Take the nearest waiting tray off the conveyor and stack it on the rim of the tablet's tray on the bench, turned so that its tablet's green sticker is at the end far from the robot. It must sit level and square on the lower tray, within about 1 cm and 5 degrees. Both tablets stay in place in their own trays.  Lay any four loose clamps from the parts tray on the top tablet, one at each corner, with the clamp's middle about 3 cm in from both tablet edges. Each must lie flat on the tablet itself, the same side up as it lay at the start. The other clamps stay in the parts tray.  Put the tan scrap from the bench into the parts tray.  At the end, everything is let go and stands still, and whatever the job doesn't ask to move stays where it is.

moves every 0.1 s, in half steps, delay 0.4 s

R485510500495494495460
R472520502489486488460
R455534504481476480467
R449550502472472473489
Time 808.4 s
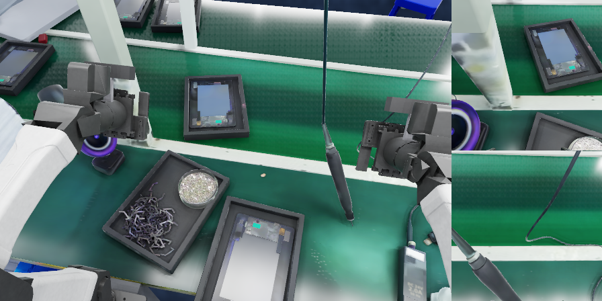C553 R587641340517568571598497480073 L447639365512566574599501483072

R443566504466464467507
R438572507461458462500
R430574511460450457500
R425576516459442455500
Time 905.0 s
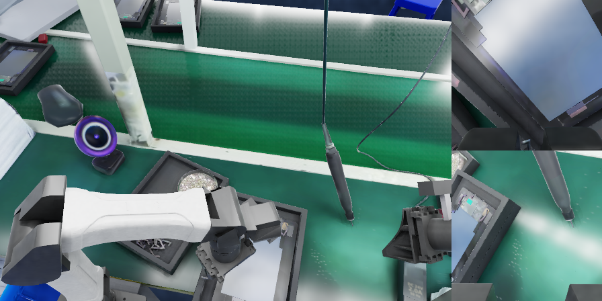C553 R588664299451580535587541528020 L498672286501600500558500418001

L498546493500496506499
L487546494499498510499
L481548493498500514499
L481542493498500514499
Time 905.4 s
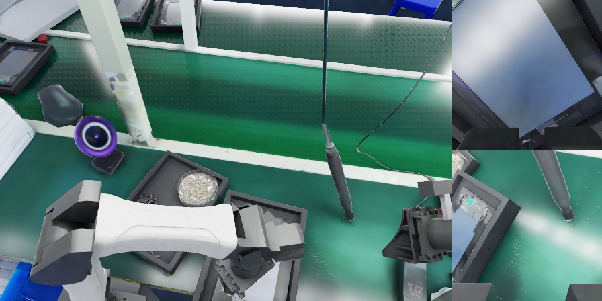C553 R588664299451580535587541528020 L504676283503600500560499420001

L481538493499500512499
L481534493499500510499
L481532493499500510499
L481530494499500512499
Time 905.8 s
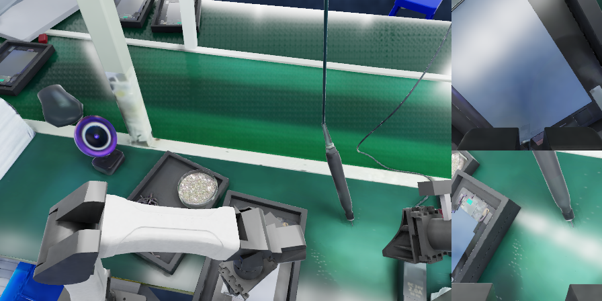C553 R588664299451580535587541528020 L505678283503600500560499420001

L483528495499500510499
L485524496499500510499
L490516497500500506499
L498508499
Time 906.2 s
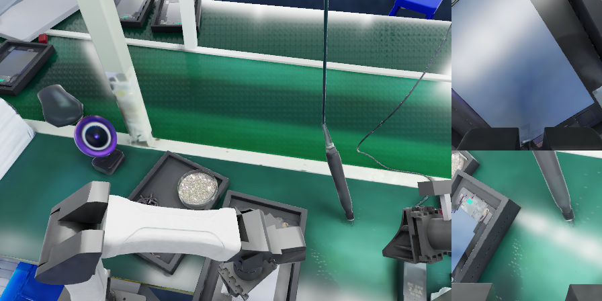C553 R588664299451580535587541528020 L504680283501600500560499420001

L500502500
hold
hold
L500500500500500500529
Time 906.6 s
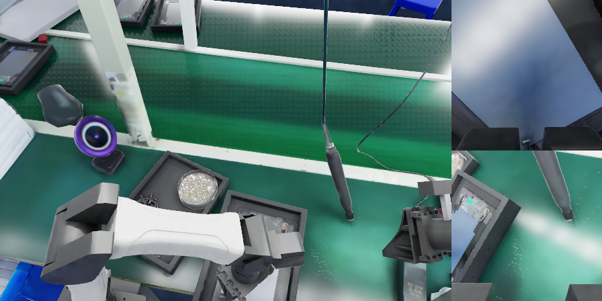C553 R588664299451580535587541528020 L503682282498600500560501420001

L500500500500500500529
L502498501500500500523
L504494501
L504488501
L504482501
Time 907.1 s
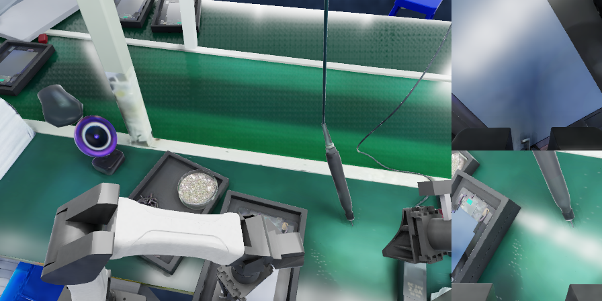C553 R588664299451580535587541528020 L503682282498600500560501420030

L503452505
L504422509501496496500
L478424541501484490500
L450436573502470484500
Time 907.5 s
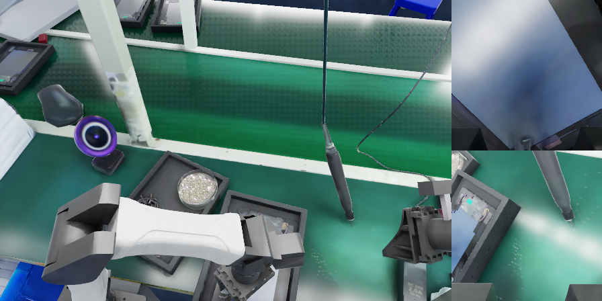C553 R588664299451580535587541528020 L503683282497600500560501420031

L410452597503460488500
L386468600502460492500
L380482599502464494500
L379484596503466497500
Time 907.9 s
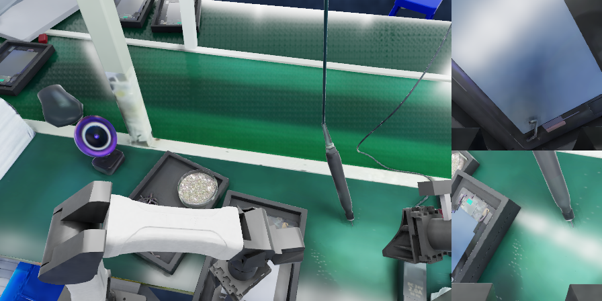C553 R588664299451580535587541528020 L496674288496600499569502427031

L384484592503470497500
L387484588503472497500
L394488580503478497500
L400490571503482497500
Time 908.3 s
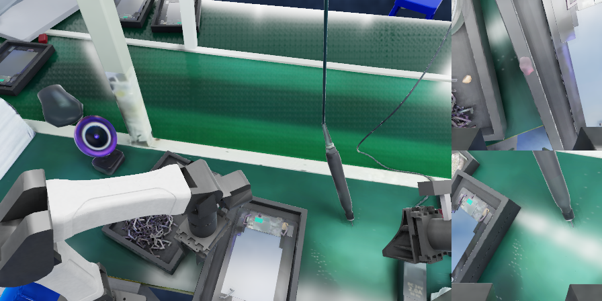C553 R588664299451580535587541528020 L479673304497600498585502447031

L417496557505488497500
L427500550505490497500
L446514535502496499500
L461524526502498499500
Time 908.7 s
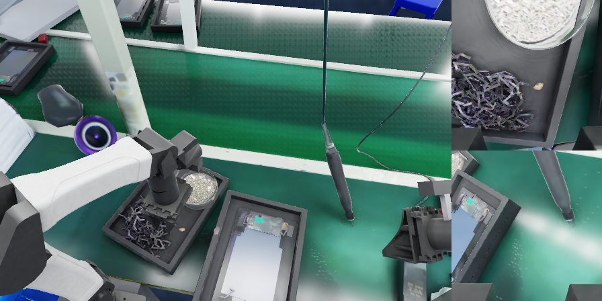C553 R588664299451580535587541528020 L460672320498600497595501469031

L478520510
L484510504
L491500504
L493498504
